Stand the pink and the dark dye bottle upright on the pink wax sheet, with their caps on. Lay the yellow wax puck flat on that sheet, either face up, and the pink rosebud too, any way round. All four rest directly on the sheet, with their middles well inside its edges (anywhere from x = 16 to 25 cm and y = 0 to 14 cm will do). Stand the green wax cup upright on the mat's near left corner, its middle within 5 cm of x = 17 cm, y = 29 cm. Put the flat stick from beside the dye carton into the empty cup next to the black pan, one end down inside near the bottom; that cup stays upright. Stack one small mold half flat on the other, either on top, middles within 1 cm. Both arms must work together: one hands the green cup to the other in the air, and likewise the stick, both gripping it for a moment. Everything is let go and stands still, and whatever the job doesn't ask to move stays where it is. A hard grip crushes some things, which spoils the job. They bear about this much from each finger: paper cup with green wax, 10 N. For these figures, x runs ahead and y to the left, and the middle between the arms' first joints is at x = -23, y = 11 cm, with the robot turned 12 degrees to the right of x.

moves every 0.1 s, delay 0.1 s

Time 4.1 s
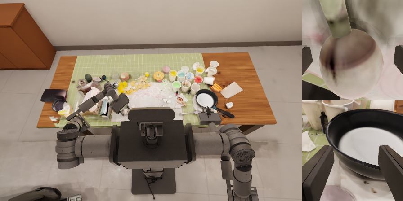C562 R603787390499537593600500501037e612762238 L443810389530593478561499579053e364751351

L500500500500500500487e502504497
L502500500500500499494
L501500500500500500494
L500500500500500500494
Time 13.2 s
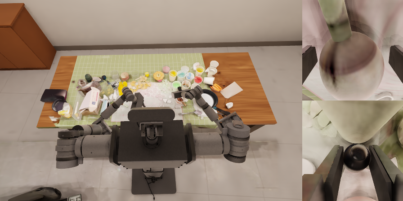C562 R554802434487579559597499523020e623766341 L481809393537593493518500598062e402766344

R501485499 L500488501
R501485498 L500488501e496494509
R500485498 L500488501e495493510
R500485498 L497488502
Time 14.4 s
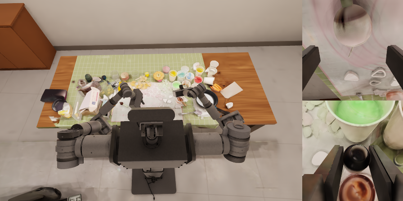C562 R555787428487579560597499523020e624764344 L480794393537593493518500598057e401761351

R500498500 L500497501
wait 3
L499501502501501501500e500499501
L498504508503503502500e499496504
L496506516505507503500e498493508
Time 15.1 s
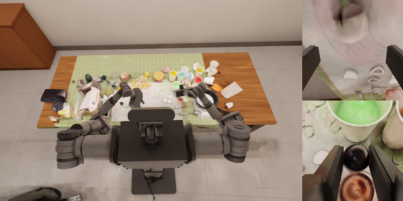C562 R555787428487579560597499523020e625764345 L480794395536593494520499598057e400760353

L492509525507510505500e497489512
L488511533510513506500e496486515
L484512539511515508500e495483517
L479512544512516510500e495480519
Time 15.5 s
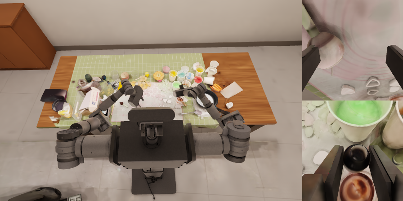C562 R555787428487579560597499523020e625764345 L475799407527596500539489591057e399754358

L475510549513518511500e494478520
L470508552513519512500e494477520
L466506554512519514500e494475519
L463503554511519515500e495474519
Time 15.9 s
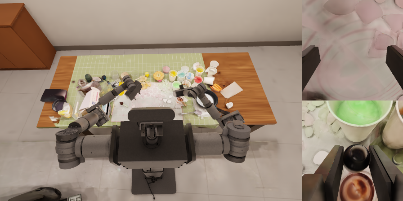C562 R555787428487579560597499523020e625764345 L463803428511598513566483573057e396746366

L460499553511518515500e494475517
L459495550509516514500e494477515
L460493546508515514500e495477514
L464491540506513513500e496479512
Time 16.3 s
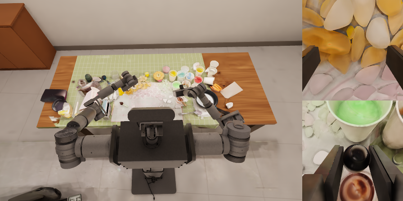C562 R555787428487579560597499523020e625764345 L447802448496597525586490551057e394737372

L469491533505510511500e497483509
L477492525504507508500e498488506
L486495514502505505500e499493504
L494498505e500497502
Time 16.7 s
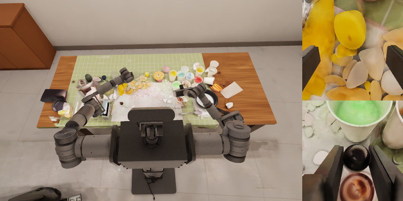C562 R555787428487579560597499523020e625764345 L437799458487594531592499540057e393731375

hold
hold
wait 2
R485505498499499501500e492501503
R447516492497498502500e469502512
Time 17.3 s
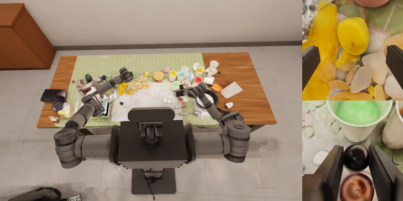C562 R554787428487579560598500522020e620764346 L437799458487594531592499540057e393731375

R403526481496497502500e441502522
R375526469498494501500e422498525
R373519463502492499500e418492522
R393510464504492498500e428489515
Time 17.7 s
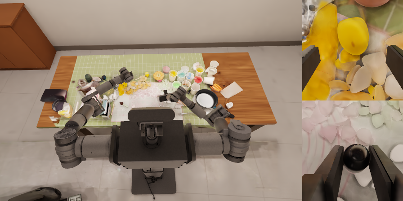C562 R511798417483581556596502526020e600763352 L437799458487594531592499540057e393731375

R430503474504494499500e452490508
R470499488502497500500e479495503
R493500497
hold
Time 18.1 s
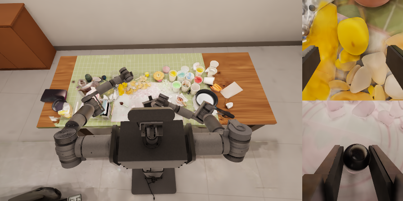C562 R493799410480579558595501532020e584760355 L437799458487594531592499540057e393731375

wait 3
R500501500 L499505503
R501502500 L498510505500501500500
R501503500e495510486 L498512506499502500500
R500503500e493512483 L498513506e513514493
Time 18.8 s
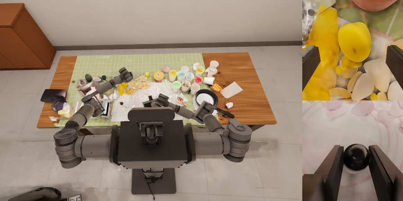C562 R494799411481578559595499532020e584761354 L435803461487594532593500538057e394732375

R499505496 L498512507500502500500e515517491
R499504498 L502512506
R500503499 L499514502
R500505500e496507490 L499511503
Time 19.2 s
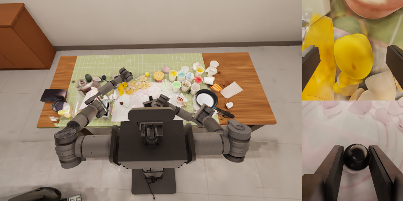C562 R494801410480579558595500531020e583764350 L434806464488594532593500536057e398734374

R500508500e495508487 L499512504
R500508497 L499510503
R500505498 L500507501e507505497
R500503500500501499516 L500503500500501500475e506506497
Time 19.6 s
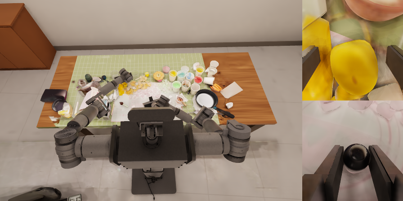C562 R494803410480579558595500532020e583766347 L433810466488594533593500536057e399735373

R500501500500501499516 L502502499500501500475
R499499499500500500507 L501501500500500500490
R499500500 L501501500499500500494
L500500500500500500494
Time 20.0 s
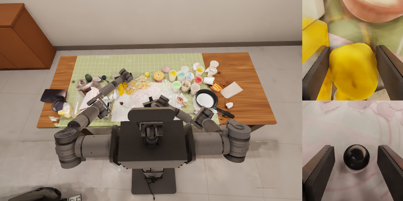C562 R494803410481579558595500531035e582766347 L434810466488594533594500535038e401736373

L500500500500500500494
R500496499 L500495499500500500504
R500492498 L500488500
R500491498e497502496 L500485501
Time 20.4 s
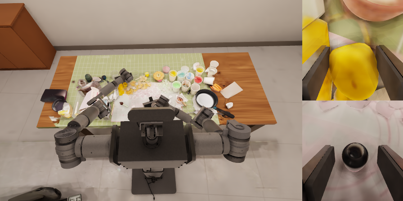C562 R494803410482579558595499531035e582766347 L434809465488594533594500535038e400736373

R500491499e497502495 L500485501
R499492497 L500486500
R499492498 L500487501
R500492499 L500487501
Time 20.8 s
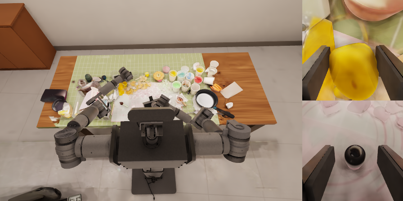C562 R494799409482579558595500530035e581766346 L434804464488594532594500535038e399735373

R500491499 L500485501
R500490498 L500484501
R500491498 L500485501
R500491499 L500485501
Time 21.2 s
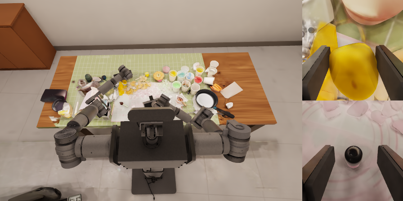C562 R495795408482579559595499530035e580766347 L434799464488594532594500535038e399733374

R500492499 L500487501
R499495500 L499492502
L499497501
hold
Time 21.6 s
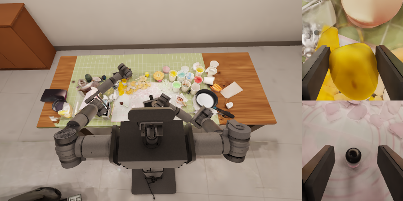C562 R495793408482579559595499530035e580765348 L434795465488594532594500535038e398732375

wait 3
R506499504500501500500e502501500
R522496515499506500500e505501500
R545494528497513500500e509501500
R567492538495519500500e512501501
